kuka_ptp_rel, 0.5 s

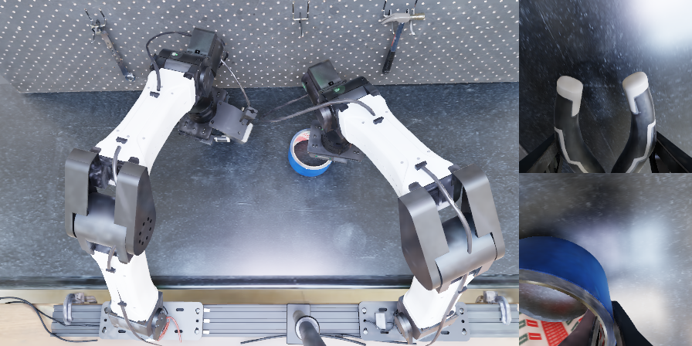R joints 24 109 78 -59 0 35, 320 -108 39, -1 -1 -100, -20 -98 1, 9. L joints -15 118 92 -62 0 95, 386 140 46, 4 0 -100, -94 35 -4, 59. Camera 55 -9 872, 26 5 -96, 0 -100 -6

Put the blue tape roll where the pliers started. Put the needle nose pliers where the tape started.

R: PTP_REL {A1 -0.01, A2 -0.09, A3 -0.16, A4 0.16, A5 0.04, A6 0.15}
R: GRIP(0.0)
L: PTP_REL {A1 -0.01, A2 0.45, A3 -1.65, A4 2.25, A5 0.10, A6 0.14}
L: GRIP(19.0)
